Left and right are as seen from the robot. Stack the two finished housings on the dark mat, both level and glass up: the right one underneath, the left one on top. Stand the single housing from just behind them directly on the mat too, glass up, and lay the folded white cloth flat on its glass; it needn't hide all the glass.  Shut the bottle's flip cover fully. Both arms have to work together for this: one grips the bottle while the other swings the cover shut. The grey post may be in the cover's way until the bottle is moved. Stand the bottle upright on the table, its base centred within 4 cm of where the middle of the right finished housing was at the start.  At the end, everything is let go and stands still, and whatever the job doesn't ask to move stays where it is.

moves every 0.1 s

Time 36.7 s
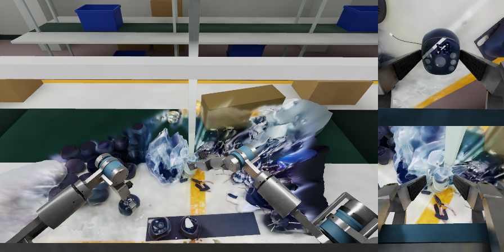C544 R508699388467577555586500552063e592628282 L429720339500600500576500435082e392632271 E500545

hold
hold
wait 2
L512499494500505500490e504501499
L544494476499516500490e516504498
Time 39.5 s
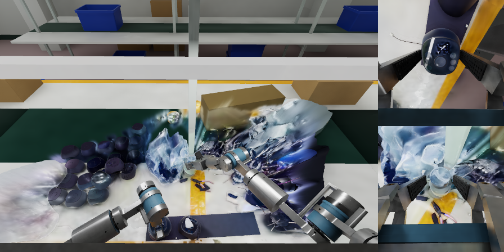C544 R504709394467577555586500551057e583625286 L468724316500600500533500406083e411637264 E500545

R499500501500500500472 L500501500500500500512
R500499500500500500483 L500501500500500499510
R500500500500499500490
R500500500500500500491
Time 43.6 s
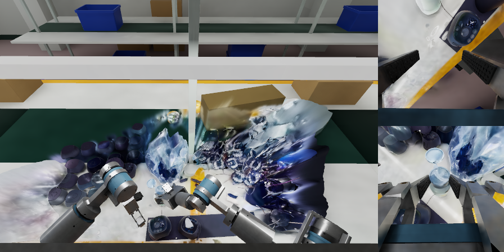C544 R467706349456577547573500568045e575633268 L446705320501600500566500425092e404638260 E500545

R496500497
hold
hold
hold
hold
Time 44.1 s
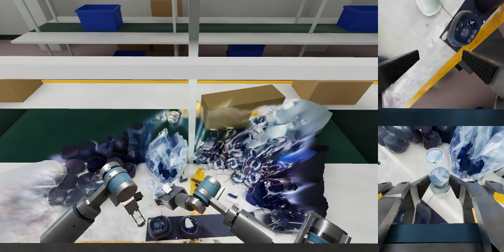C544 R467707348456577547573500568045e575633268 L446705320501600500566500425092e403638259 E500545

R500503500 L501502505504499496460
R500506500 L503504511508498493460
R500504500 L501505507505499495460
R500503499 L501505507505499494460
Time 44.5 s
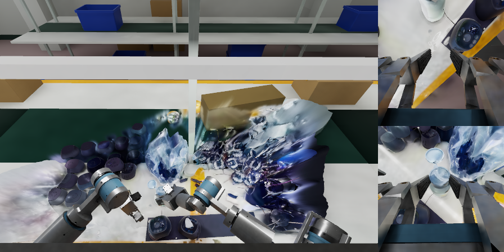C544 R468709349457577547573500568045e575633268 L447706323507599507567500426045e400639254 E500545

R500504499 L502505512508498492460
R500503500 L501504507505499495470
R500501500500500500540 L501504507505499495489
R499501500500500500540 L503506511508498492500
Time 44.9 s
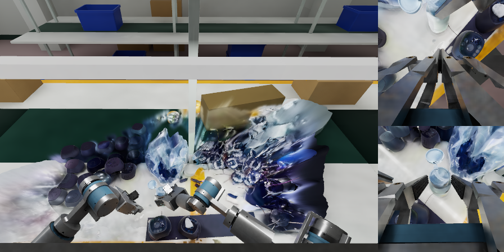C544 R468709349457577547573500568064e575633268 L448708329519596520569501428000e394639246 E500545

R499501500500500500529 L501505507506499494500
R499505500500496501510 L501504507505499494500
R499511501501492502500 L503505511507498492500
R499510501501494502500 L502505509507498494500
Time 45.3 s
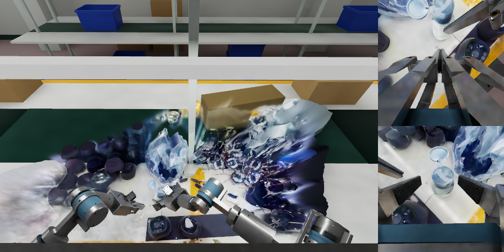C544 R467712349452575544568500573083e577633269 L449710333528591529571501430000e390639237 E500545

R500510501501494501500e504501499 L502505508507499494500
R499512501501492502500e504501500 L503505511508499492500
R499510500500495503500 L501505509506498493500
R500510501501495502500 L501505508506498493500
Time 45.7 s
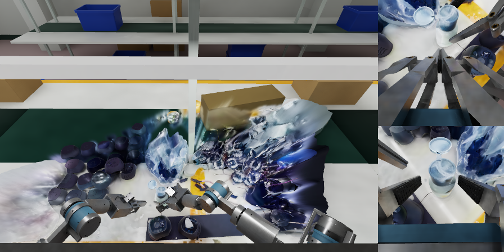C544 R466717349445573540560501580083e580633270 L450711337536584540573501431000e386638230 E500545

R498512501502492502500 L503505511508498492500
R498509501501493502500 L502505509506499493500
R499509502500494502500e496500499 L502504509506499493500
R499512501501493502500e492500496 L503504511508498492500
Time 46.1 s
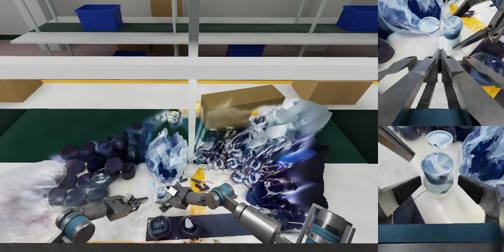C544 R466721350439571536549499587083e580632273 L451713342545574550574500433000e383637225 E500545

R499511499500495503500 L502505508507498493500
R499504500499498501475 L503503510504499496500
R500500501499501500475 L505502512
R500500500500500500484e494503491 L505501513502500499500
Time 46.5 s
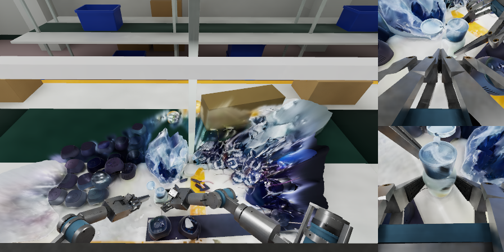C544 R466723350437570533547500588067e579632273 L452715346547569554575500434000e383636225 E500545

R500501500500500500492e493503490 L505501513502499498500
R499501499499500501492 L505502513502499498500
R500501500500500500492 L505501511
L500495506
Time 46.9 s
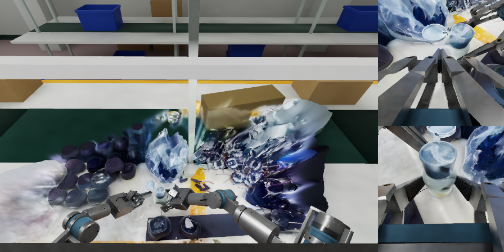C544 R466723350437570533547500588067e578632271 L454715351548567556576500435000e383637228 E500545

L495490504
L493489503
L493488503
L496493502
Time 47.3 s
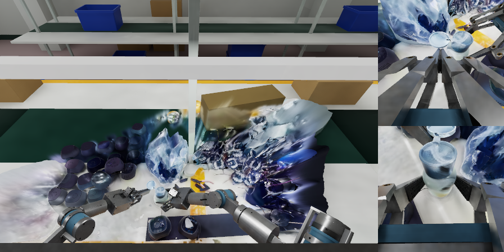C544 R466723350437570533547500588067e578632271 L452711352549567556576500435000e381636229 E500545

L498493500
L498488500
L498487501
L499487501
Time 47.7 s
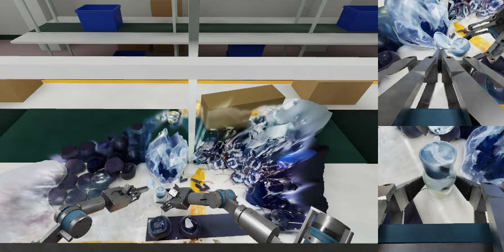C544 R466723350437570533547500588067e578632271 L452706353549567556576500435000e380636229 E500545

L502488499
L505488498
L506488498e500500499
L506488498e500500499
